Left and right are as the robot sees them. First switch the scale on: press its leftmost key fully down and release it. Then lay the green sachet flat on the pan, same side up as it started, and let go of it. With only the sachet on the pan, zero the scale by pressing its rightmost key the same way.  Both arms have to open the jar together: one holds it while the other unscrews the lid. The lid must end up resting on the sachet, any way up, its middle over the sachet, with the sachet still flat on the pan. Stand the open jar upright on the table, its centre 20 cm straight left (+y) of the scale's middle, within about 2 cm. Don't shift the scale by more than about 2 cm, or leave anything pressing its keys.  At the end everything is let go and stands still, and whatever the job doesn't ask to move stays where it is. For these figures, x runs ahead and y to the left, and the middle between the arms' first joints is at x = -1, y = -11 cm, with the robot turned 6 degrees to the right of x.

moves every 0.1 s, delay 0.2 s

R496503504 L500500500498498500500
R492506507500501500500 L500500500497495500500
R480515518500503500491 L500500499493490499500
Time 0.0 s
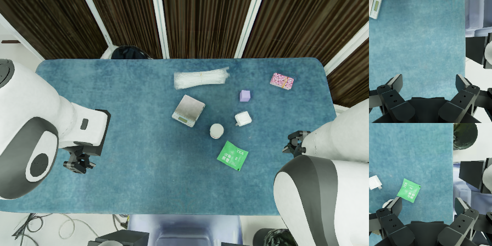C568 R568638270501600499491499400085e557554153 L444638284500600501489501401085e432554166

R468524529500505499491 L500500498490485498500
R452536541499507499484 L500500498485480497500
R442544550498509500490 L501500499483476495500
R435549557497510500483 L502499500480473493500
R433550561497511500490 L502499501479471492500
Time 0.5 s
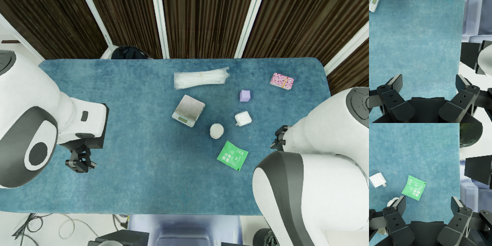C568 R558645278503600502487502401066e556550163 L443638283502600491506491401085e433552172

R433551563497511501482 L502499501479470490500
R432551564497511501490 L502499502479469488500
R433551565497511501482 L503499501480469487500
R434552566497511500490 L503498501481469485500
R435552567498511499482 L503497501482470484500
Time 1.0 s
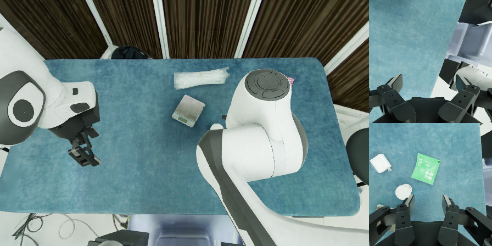C568 R535661298503600501475501403043e554547192 L444638283520594473538467414085e434548184

R435553567498511499490 L504497501483470483500
R435554567498511499482 L504496500485471482500
R434554567498511499490 L504496500486471481500
R435555567498511499483 L504496500489472481500
R437556566498511498491 L504496499490473481500
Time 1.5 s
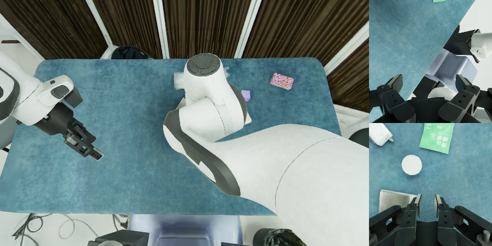C568 R514675316504600499465500406018e552553221 L444638284547583469555445437085e433546192

R446558559498510497489 L504498497492476482500
R455558553498509496495 L505498496494479484500
R468554542498507496500 L505498495495484487500
R477548533499505496500 L506498495497488489500
R488535524499504496500 L506497495498492493500
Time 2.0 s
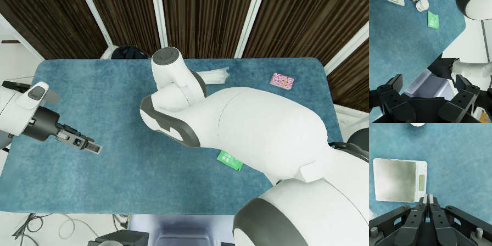C568 R491694336503600498454499411001e544572246 L444638285571567480558428462085e432546193

R494524517499503497500 L506497496498495495500
R499513511499502497499 L505497496499497497500
R501506508500501497499 L505497496499497497500
R502503505500501496499 L504497496500498497500
R503503503500501496499 L504497495500498498500
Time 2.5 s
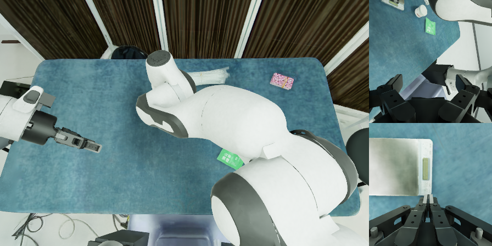C568 R487703341503600497452499412001e539583254 L445638285575564483557425466085e432546193

R503504502499501496499 L502497495
R503505501499501496499 L501497496
R502505502 L501498498
R501504502
R500502501
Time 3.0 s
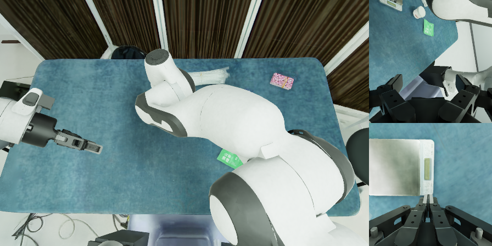C568 R488703342505600496451499413001e539583254 L445637284577562485556424468085e432546192

R500501501
hold
hold
hold
hold
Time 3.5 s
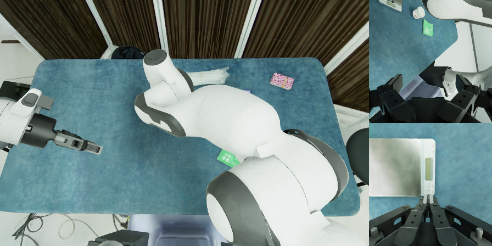C568 R488704342507600496451500413001e538585255 L445637284577562485556424467085e432546191

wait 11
R500505497
R499511495500499501499
R499514495
R499515496
R498512499
R498509501
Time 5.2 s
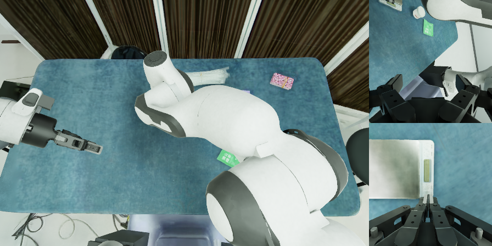C568 R488705341507600495451499413001e538585255 L445637284577562485556424468085e432546191

R497506503
R497504503503499501499
R497504504503499501499
R497504503503499501499
R499504502
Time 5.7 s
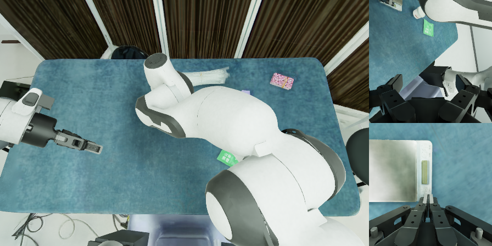C568 R488707341507600495451499413001e538586255 L445637284577563485556424468085e432546191

R500503501
R501502501
hold
hold
hold
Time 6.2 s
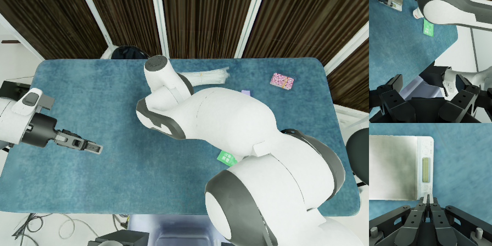C568 R488708341506600497452500412001e538586255 L445637284577563485556424468085e432546191

R500501501
R500503501
R500504501
R500506501
R500508500
R500511500
R500513500
R500516500
R500516500
R500516500
R500516500
R500516500
R500516500
R500516500
R500516500
R500516500
R500514500 L502502501
R500511500 L505504501
R500504499 L512507502
R500497497 L517511503500499499500
R504483494 L528518505501498499500
R508468491 L535523506
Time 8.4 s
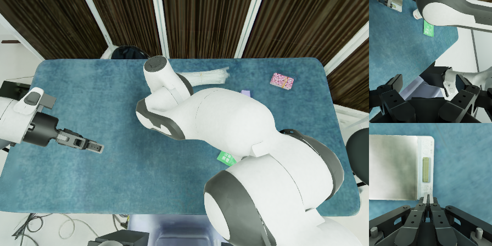C568 R488709341507600497452501412001e538585255 L447638285576563485556424467085e432546192

R519456483 L547530507501497499500
R530447474499501501499 L555534508502497498500
R547452461 L562538509502496498500
R559460450498501503499 L564540509502497499500
R568473439497500504499 L566542510503497499500
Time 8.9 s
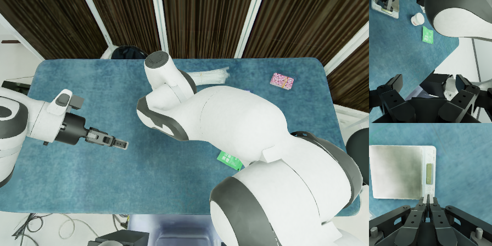C568 R493698340508600500451504413001e541577249 L464647290578562489556424467085e433546196

R574483433498500505499 L566542511503497499500
R576489428498500505499 L567543512503497499500
R576491427499500504499 L567544513503497499500
R575491428499500504499 L568545515503497499500
R575490430500499504499 L569545517503497499500
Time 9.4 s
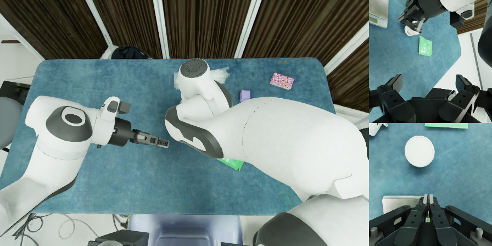C568 R520694323506600499450502414001e551562235 L490661294579561496556424467085e437546206

R575490432500499504499 L571545520503497499500
R576490434501499504499 L572545522503497499500
R572492437501500503499 L572547521503497499500
R568495440502500503499 L571549520503498499500
R551504451502499503499 L566552515503498499500
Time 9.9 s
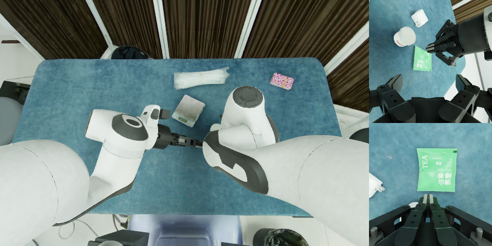C568 R546694304503600498449500414001e558552221 L514674298580560502557425467085e444549222

R536513461501499503499 L561553511503498499500
R514522476 L551551506
R499529489 L543547503
R491528498 L532536503
R489527503 L524527505
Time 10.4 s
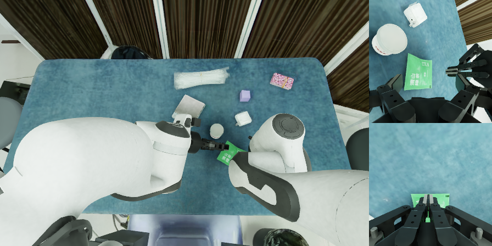C568 R563698289502600500448501415001e561550214 L537693299580560505558425467085e457558241

R490521504 L516516506
R492515505 L511509506
R495509506 L507504505
R497505506 L505501504
R498503506 L504499504
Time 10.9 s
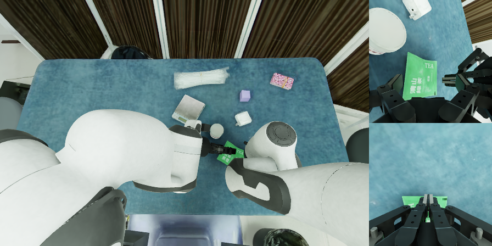C568 R560705288500600500449500414001e562552219 L543700299580560505558425467085e462564247

R498503505 L504499503
R498503505 L504499503
R498503505 L503499502
R498503504 L502500502
R499502503
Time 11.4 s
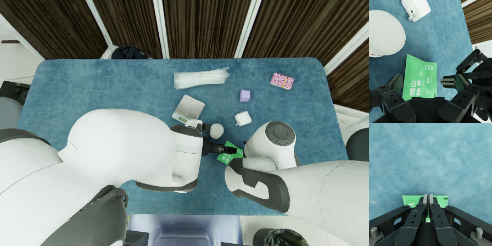C568 R560705289500600500449500414001e562552221 L544700299580560506558426467085e462565248

hold
hold
hold
R500499498
R500499498
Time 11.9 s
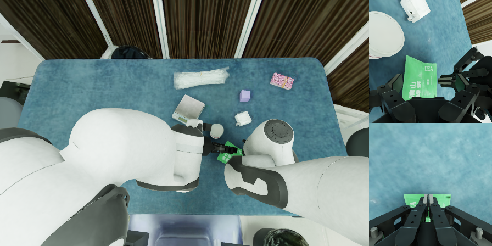C568 R560706290500600500449500414001e562553222 L544700300580559506558426466085e462565248

R500499498
R500499498
R500499498
R500499498
R500498499
hold
hold
hold
R500498500
R500498500
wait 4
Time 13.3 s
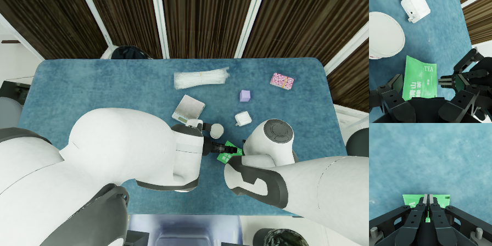C568 R560706290500600499449499414001e562553222 L544700300580559506558426466085e462565248

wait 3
R502504499 L500503499
R503508499 L501505499
R504511499 L502508499
R505514499 L503510499
R505514499 L503509500
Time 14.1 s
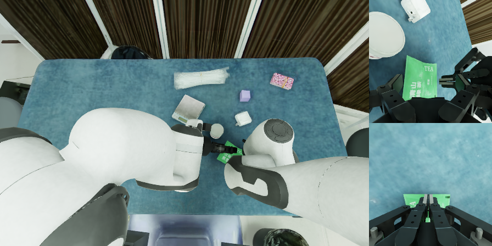C568 R560706290500600499449500414001e562553222 L544701300580559506558426466085e462565248

R504514500 L504509501
R504513502 L504508502
R503513503 L504507502
R503513504 L504507501
R503514505503500501499 L504508501
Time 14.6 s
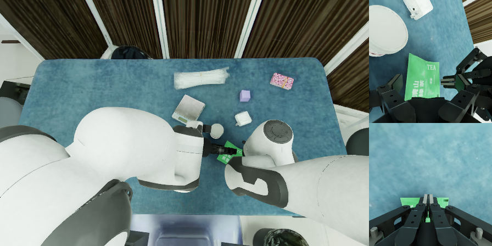C568 R560707289500600498449498414001e563553223 L544703299580560506558426466085e463566250

R503514506503500501499 L504508501
R504513505 L503507501
R504512505 L503505501
R504510505 L503505501
R504509505 L503505501
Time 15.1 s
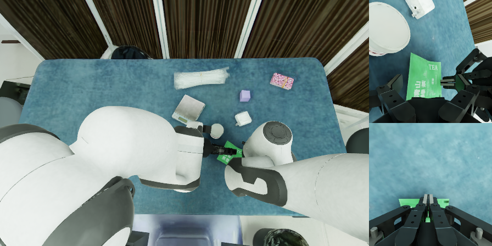C568 R560709289500600498449498414001e563554224 L544704299580560506558426466085e463567250

R504509505 L503505501
R503509505 L503504501
R503508504 L503504501
R502506502 L502502500
R501504502
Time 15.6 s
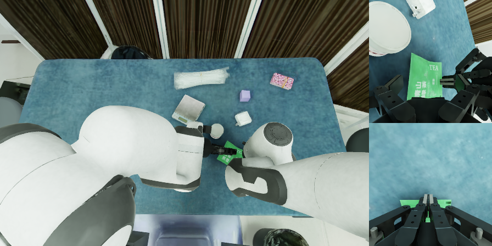C568 R561710289500600500449499414001e563554226 L544705300580560507558426466085e464568251

R501503502
R501503502
R501503501
R501503501 L501498499501500500487
R500503501 L501498499501500500487
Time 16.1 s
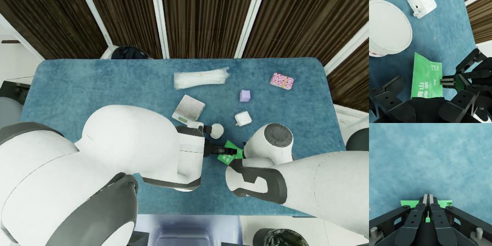C568 R561711289499600500448500414001e563555226 L545706300580560506558426467085e464568252

R500503501 L501498498500500500477
R500503501 L500498498500500500485
R500502501 L500498498500500500473
R500503501 L501497498500500500481
R499502500501499502499 L505493495500501500480
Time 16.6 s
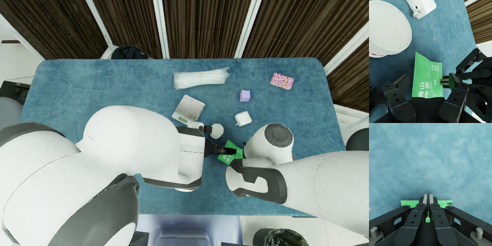C568 R561711290500600500448500414001e564555226 L545706300580560507558426466059e464568251

R499502500502499503499 L507489494500501500489
R499502500503499505499 L508484493500500500483
R498501499503500507499 L509480493500500500491
R497500498503500507499 L508478494499500500486
R496500497503500508499 L506477494499499500493
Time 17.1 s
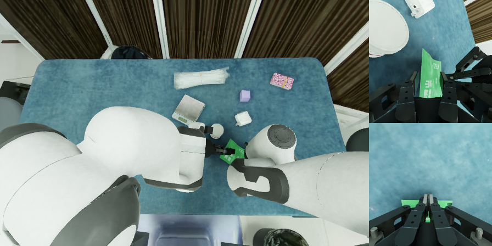C568 R562710290498600502449501414001e565555226 L546705299580559507558426465032e465568251

R497497496503500507499 L502480495499499501487
R498495494502500506499 L498484496499499501494
R501490492502500504499 L496487496499499502490
R503486491 L494489496499499502494
R505482489 L493490496499499503489
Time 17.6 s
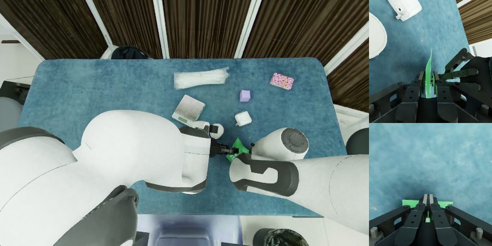C568 R563710290490599506449500414001e569555225 L550700298582557506556425464014e465566248

R507479487 L492491496498498503495
R508476485 L492489496498498503492
R508474484 L492487497499499503494
R508473482 L491482497499499503494
R507473482 L491478497499499503494
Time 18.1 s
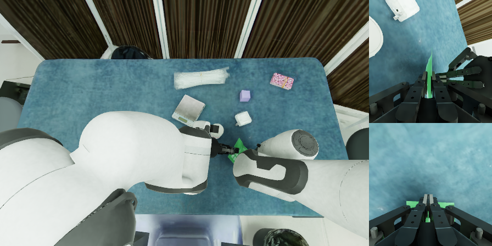C568 R566707290489599508449501414001e570553221 L551699298582557506556425465005e464565247

R507473481 L489465498499499503494
R507474481 L488454498499500503494
R507475481 L480446506
R507475481 L472442514499500502494
R506475481499499501499 L456452529498499501494
